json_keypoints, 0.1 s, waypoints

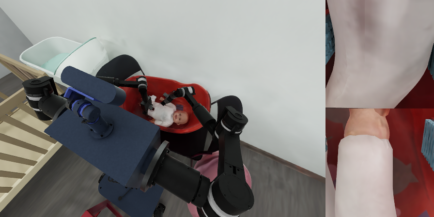R 563 67 103, 30 44 -85, 95 -23 22, 63. L 425 164 21, 9 3 -100, -100 4 -9, 51. Camera -56 -238 1024, 48 26 -84, 47 -88 0
{"right": {"points": [526.6, 14.7, 204.9, 523.4, 76.7, 94.0, 602.3, 57.9, 112.5]}, "left": {"points": [413.8, 160.5, 140.6, 389.1, 165.1, 17.9, 460.0, 162.4, 24.3]}}

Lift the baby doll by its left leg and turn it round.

{"right": {"points": [528.3, 23.0, 188.6, 524.8, 86.7, 78.5, 605.0, 66.6, 96.9]}, "left": {"points": [414.0, 160.3, 140.6, 393.9, 164.8, 18.4, 455.3, 162.8, 23.8]}}
